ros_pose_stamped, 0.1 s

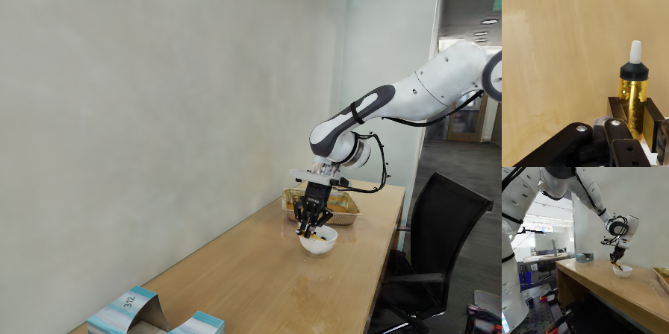R 651 -21 94, 8 45 -89, 98 -17 0, 19. Camera 314 767 499, 55 -80 -23, -82 -57 1
pose: {position: {x: 0.6506, y: -0.0213, z: 0.0936}, orientation: {x: -0.744, y: -0.625, z: -0.182, w: 0.153}}
gripper: {position: 0.0186}

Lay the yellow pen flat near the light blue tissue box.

pose: {position: {x: 0.6518, y: -0.0167, z: 0.1127}, orientation: {x: -0.744, y: -0.625, z: -0.181, w: 0.153}}
gripper: {position: 0.0000}
